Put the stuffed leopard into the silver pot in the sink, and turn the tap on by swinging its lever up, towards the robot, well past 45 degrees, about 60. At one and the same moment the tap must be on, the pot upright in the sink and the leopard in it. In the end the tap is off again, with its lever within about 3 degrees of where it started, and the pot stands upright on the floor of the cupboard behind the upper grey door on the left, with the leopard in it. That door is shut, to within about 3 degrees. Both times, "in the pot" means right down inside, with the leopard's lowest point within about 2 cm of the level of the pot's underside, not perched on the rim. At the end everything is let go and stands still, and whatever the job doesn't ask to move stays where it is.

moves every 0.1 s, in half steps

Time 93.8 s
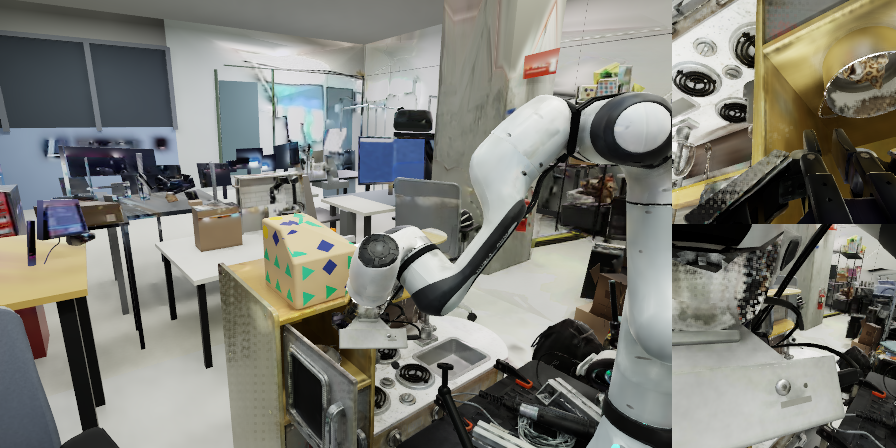C516 R511628455493581558400496495017e613509411

R458378419495532525493
R453406414493530519490
R451428415493528517500
R453446420491528513500
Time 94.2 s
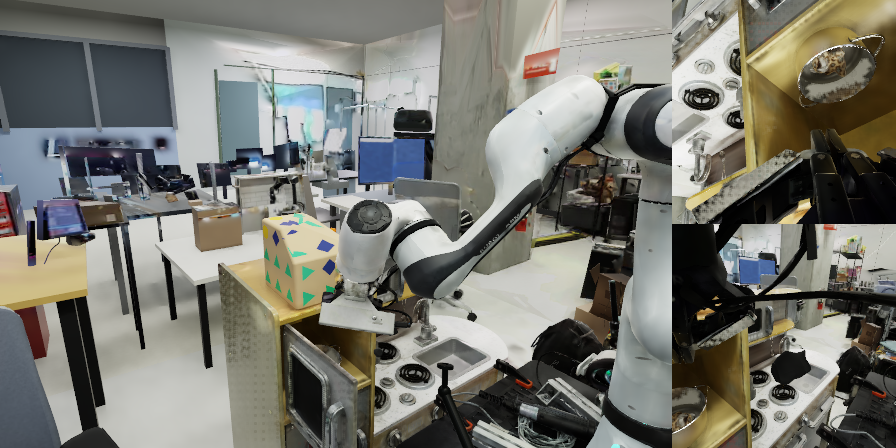C516 R505613442493583555401487508006e617507405

R464466444493522511500
R461474443492520509500
R459482435490522507500
R453484422488524508500
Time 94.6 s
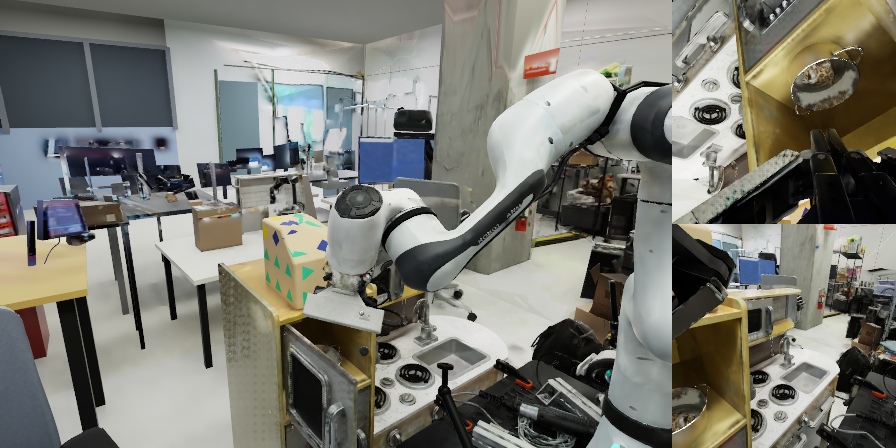C516 R502608432494585552403483517006e616507404

R457488434489520505500
R455492430489520504495
R456494426489522504495
R453494416487524504500
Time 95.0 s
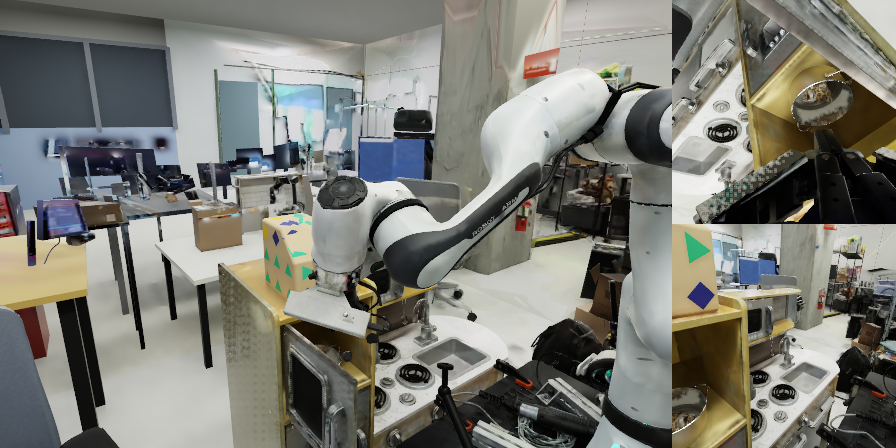C516 R497606422497588548405483525001e612509404

R460496431489520504500
R461504428487522500500
R464512425487526498500
R463516413484530496498
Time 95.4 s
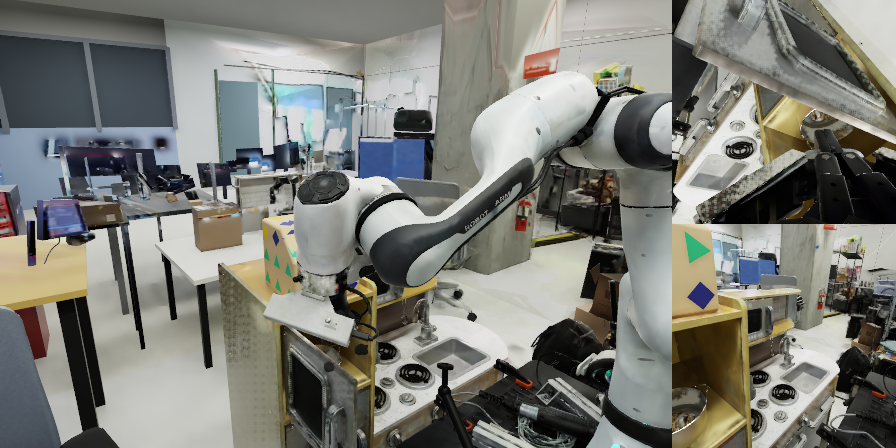C516 R494606410501590543407485533001e607511404

R466516429487524498498
R475532432488524493498
R486548435488526489498
R493560429487530485498
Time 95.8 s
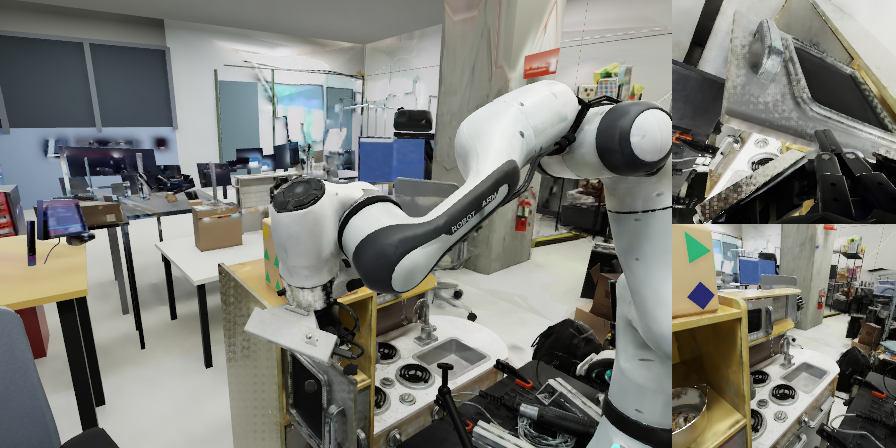C516 R493610400508593537410491542001e600515404

R489550443490524488498
R510550464493514490498
R533550484495504489498e491506499
R545546497497500490498
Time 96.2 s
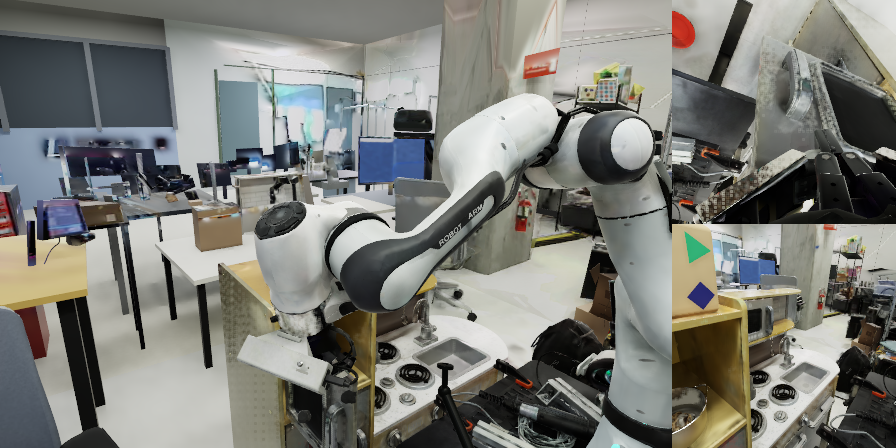C516 R496618394516593532411499546001e595518405

R561534521500488494498
R567522542504478499498
R569508554505476503498
R574496571507472504498
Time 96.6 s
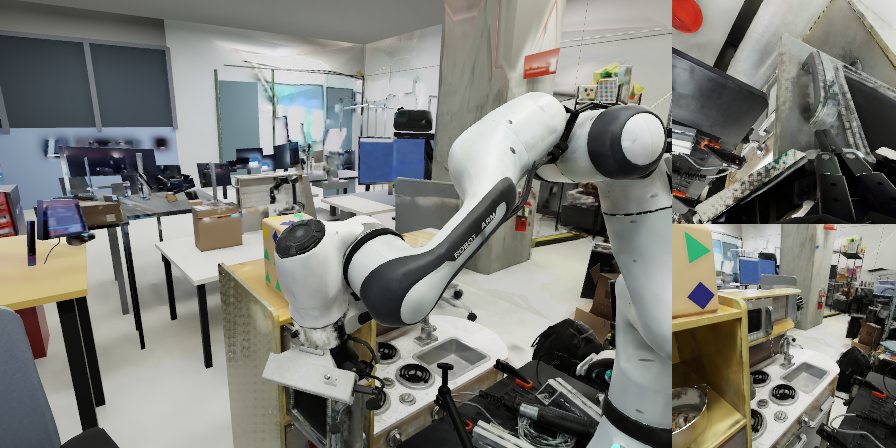C516 R504623397517593533407503537001e599515404

R579492580507468504498
R575490580507468504498
R571490587507466504498
R566490593510466505498
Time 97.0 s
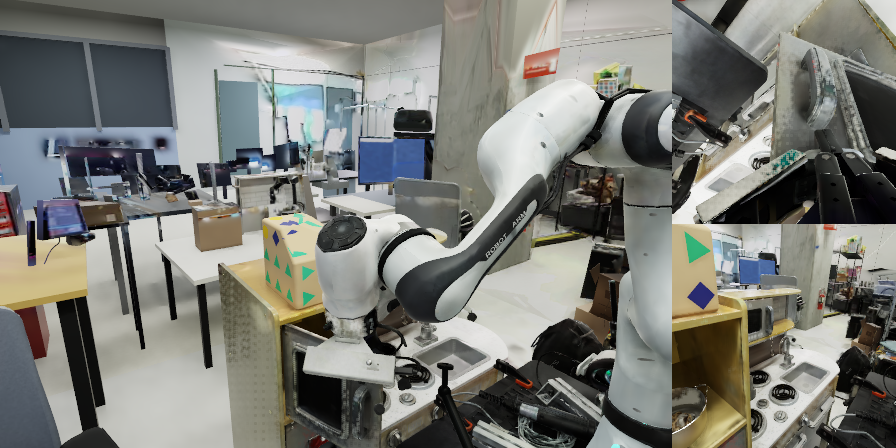C516 R512623406511592537402503521001e611509403

R559492589510468505498
R555490596510466505498
R550490600510464505498
R543490598510464505498
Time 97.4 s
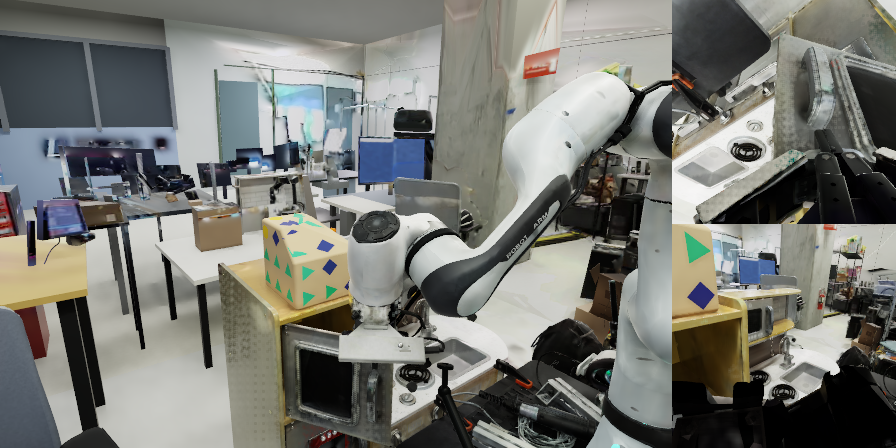C516 R519623418505592539400503505001e621506400

R534490603512464507498
R529490606512462507498
R524490599512464507498
R517490602512464505498
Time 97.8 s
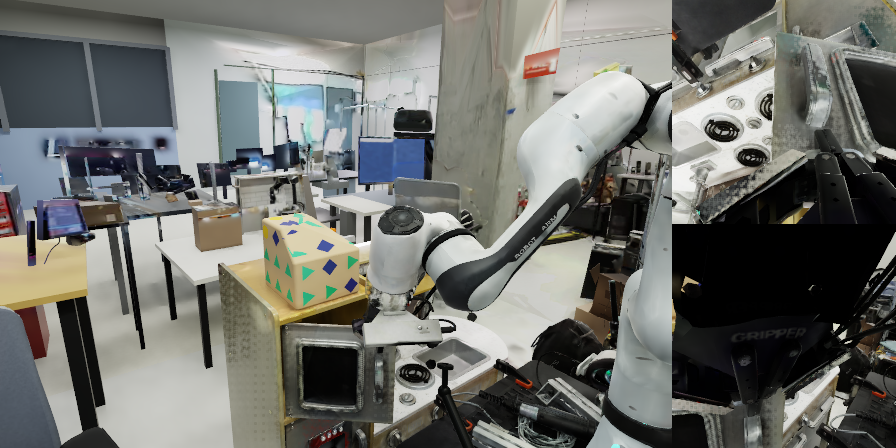C516 R522623431497591541401502488001e627504399

R511490603512462505498
R504490595512464505498
R496492597510462505498
R490492597510462505498
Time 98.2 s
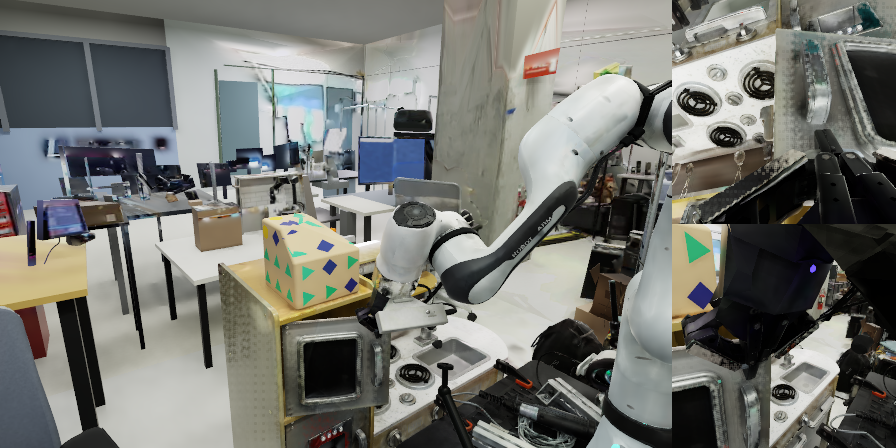C516 R522622445488590543404501471001e630504400

R488494590510464505498
R485494580509468503498
R481500567507472504498
R479502553505474503498
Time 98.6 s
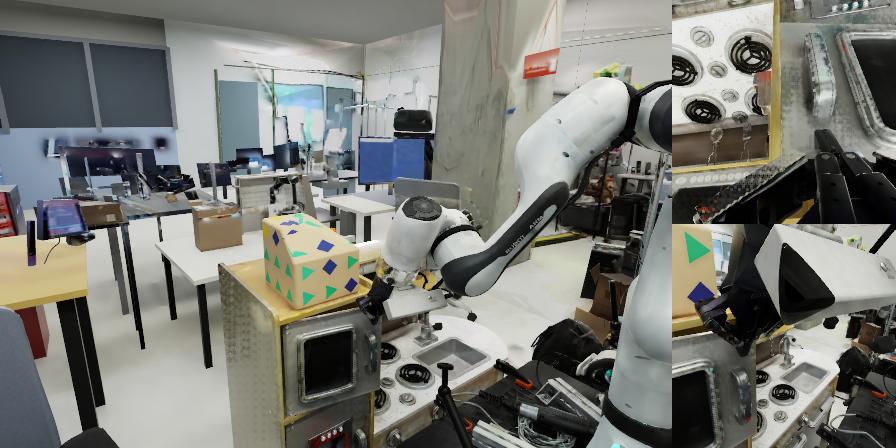C516 R521621456480588543409500458001e630504402

R476506545505478503498
R480506531504484501498
R479506527505488503498
R477504526503488503498
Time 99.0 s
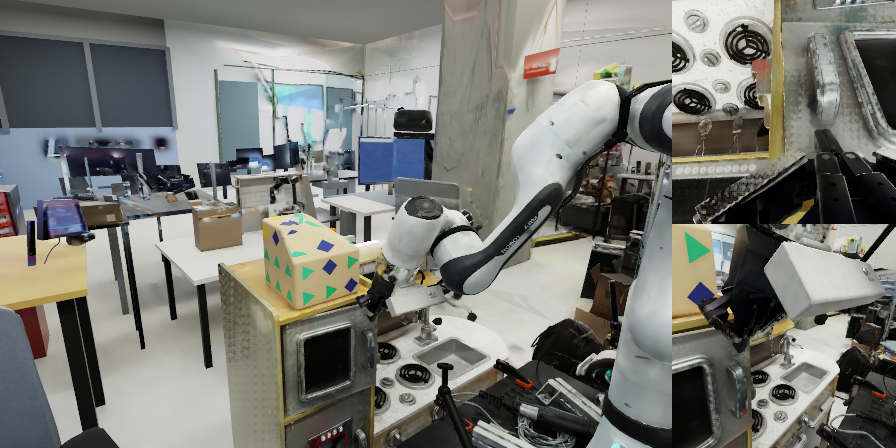C516 R520621460477588542412501452001e629504404

R475502529503488503498
R476502530503488503498
R476502530503488503498
R476504530503488503498
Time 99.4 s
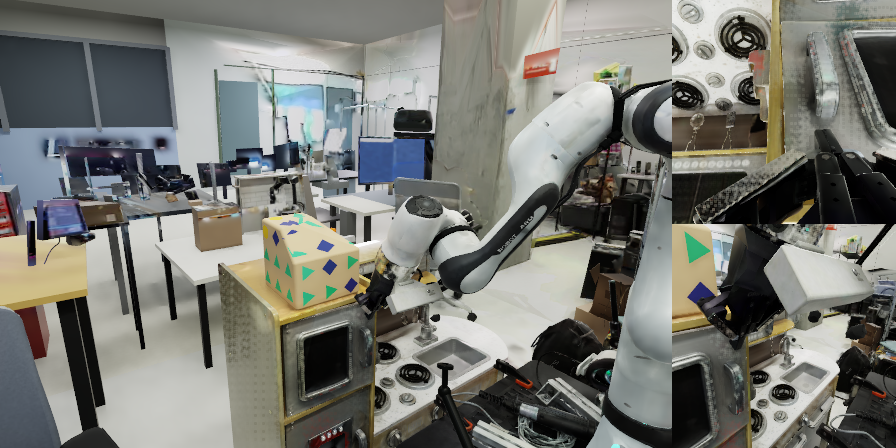C516 R519621463475587541415500448001e628504405

R477504526502490501498
R479504521504494501498
R482504516502496501498
R485502511
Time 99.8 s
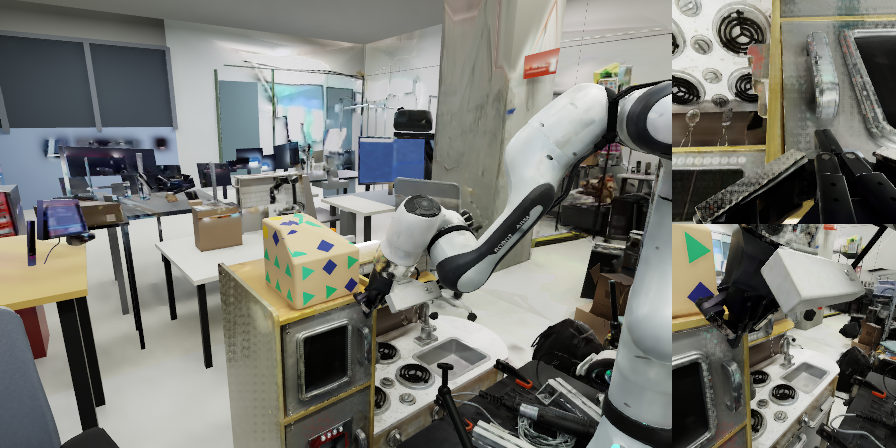C516 R518621464474587541416500446001e627505407

R486502510
R486502510
R486502510
R490502507
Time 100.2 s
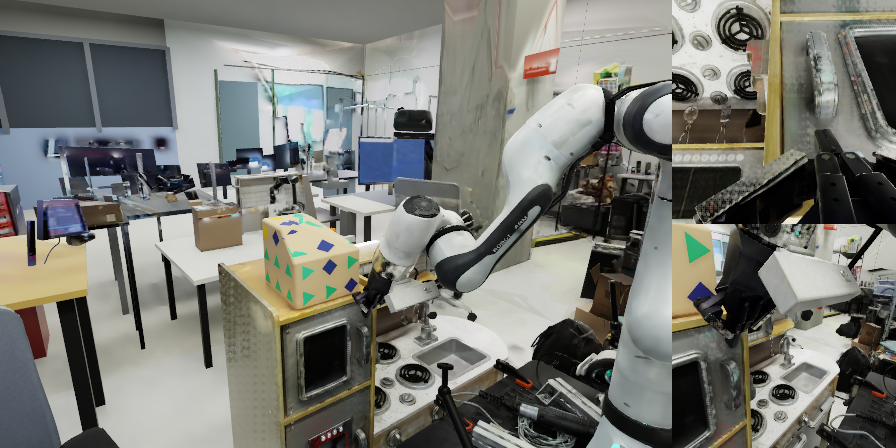C516 R517621465474587542416501445001e627505407

R500500500500500500498
hold
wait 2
R519492481500500500540
R534486467500500500540
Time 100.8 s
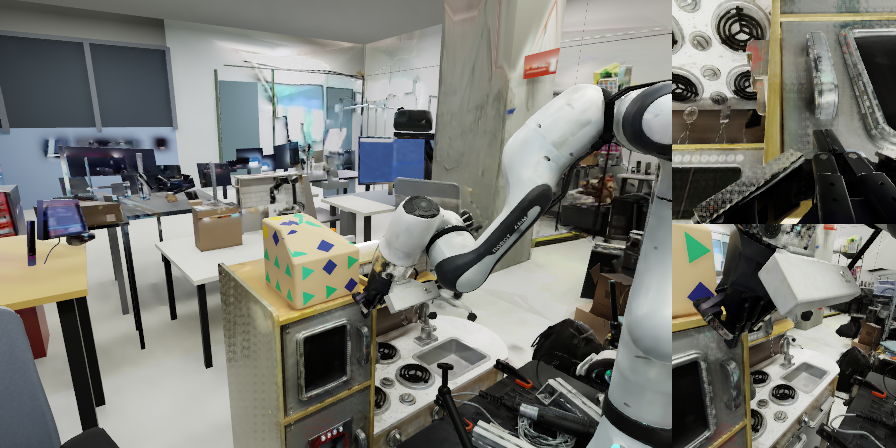C516 R517622465474587542416501445009e627505407

R547480454500500500540
R550478451500500500533
R553478448500500500540
R552480453500502500540
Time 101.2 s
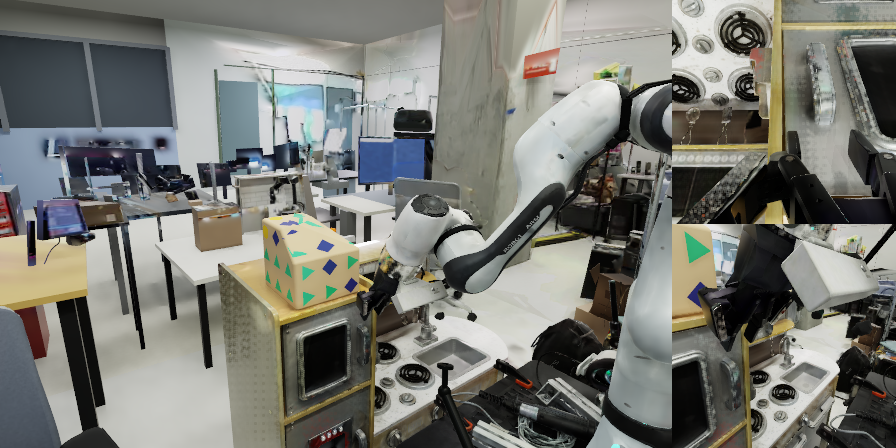C516 R520620461473587542417501445046e631504403

R549482456498502501540
R546486461498502499537
R543488464499502498527
R541488469499502498517
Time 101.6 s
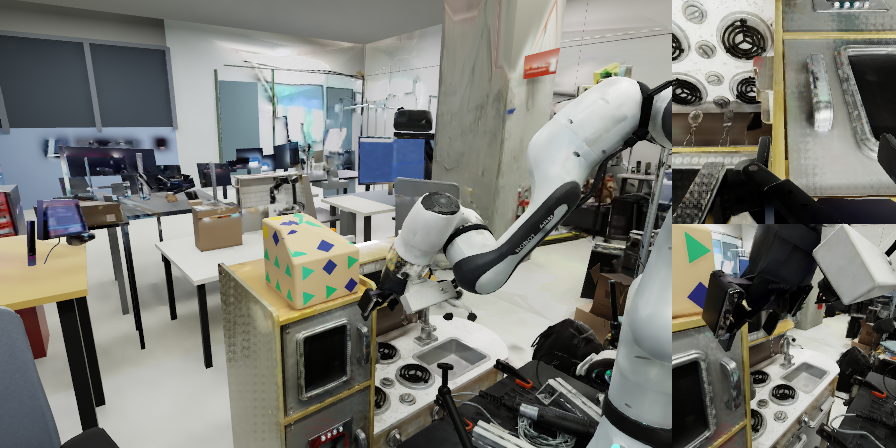C516 R523618458473587542417501444083e635503400

R541490469499502498509
R541490469
R539492471
R535492477
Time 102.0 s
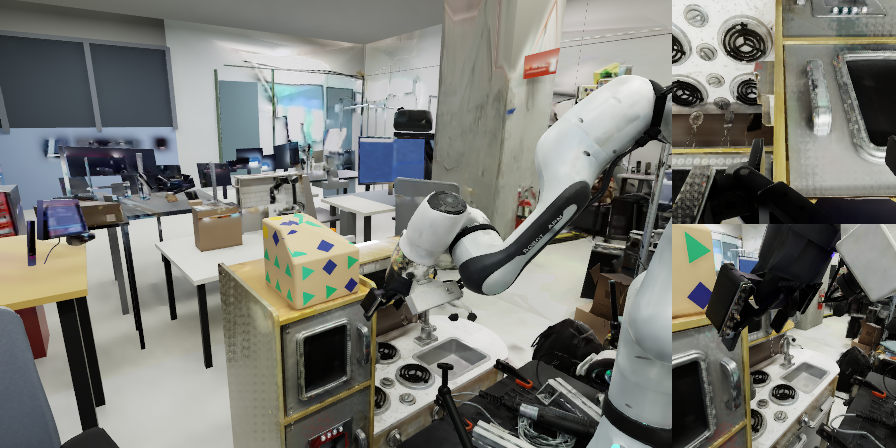C516 R525617455472587541417500444088e637503398

R532494482
R529496485
R527498485
R525498486
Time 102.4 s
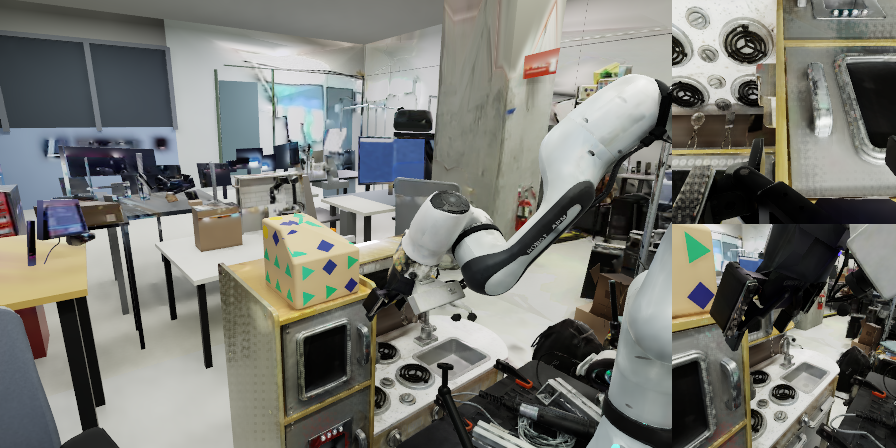C516 R526617455472587541417500444088e638503397

R522496489
R517496493
R510496497
R504498499
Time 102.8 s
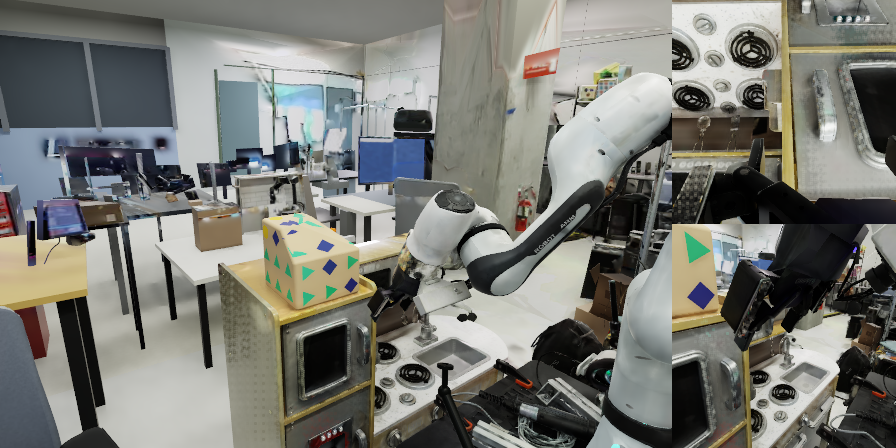C516 R529616453474587542416501445088e641503395

hold
R496502501
R497504503
R497504503
R496504501
R496504501
R496504501
R496504501
R496504501
R496502501
R494502502
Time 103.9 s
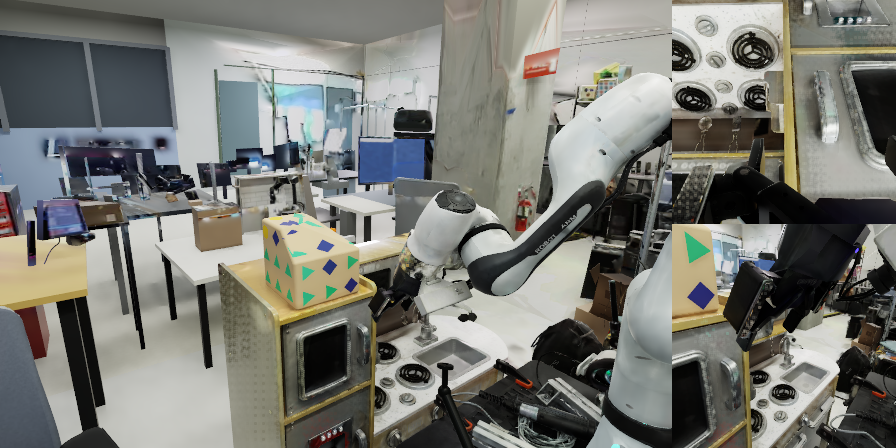C516 R530616453474587542416501445088e642503395

R494500502
R494498502
R494496502
R494496502
R496498501
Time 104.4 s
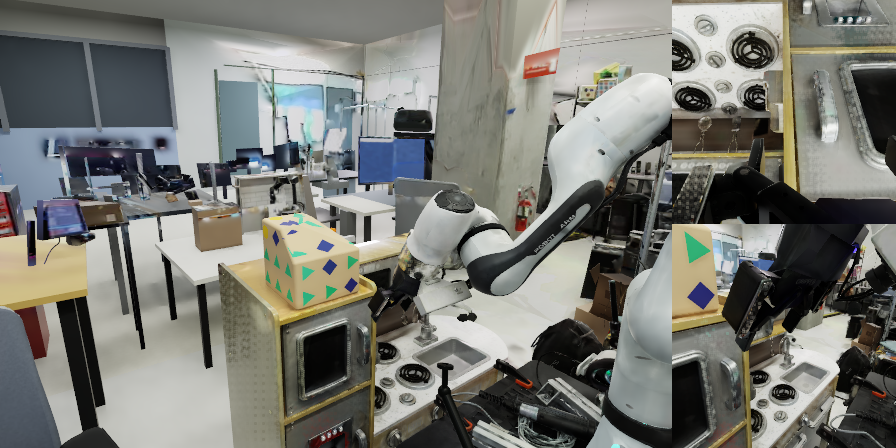C516 R529616453474587542416501445088e641503395

hold
hold
hold
hold
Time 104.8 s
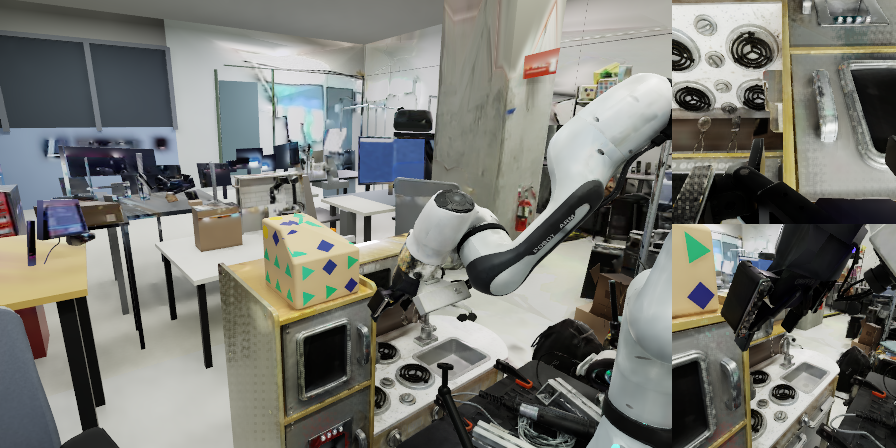C516 R529616453474587541416501445088e641503395

hold
hold
hold
hold
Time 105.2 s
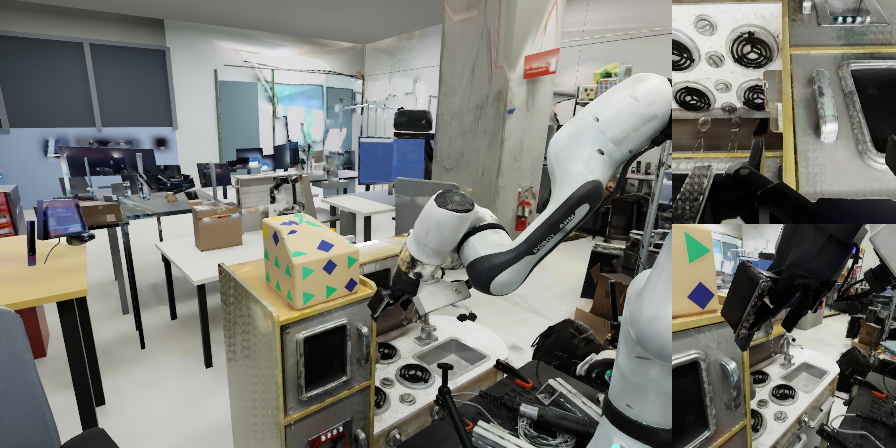C516 R529616453474587541416501445088e641503395

hold
hold
hold
hold
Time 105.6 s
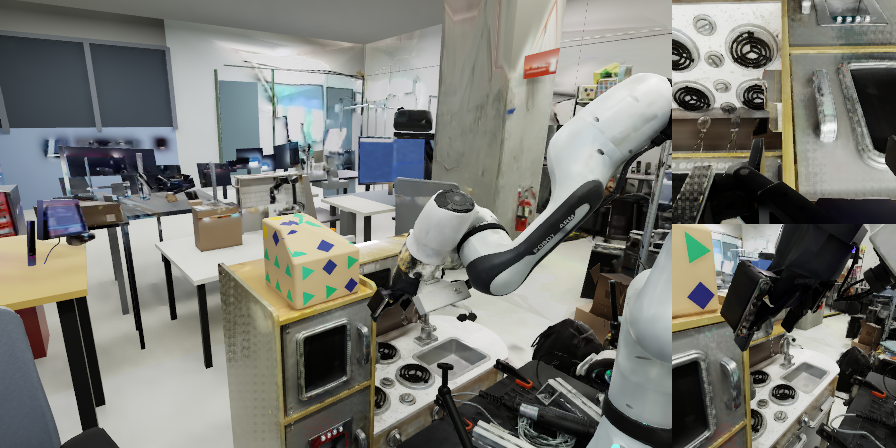C516 R529616453474587541416501445088e641503395

done
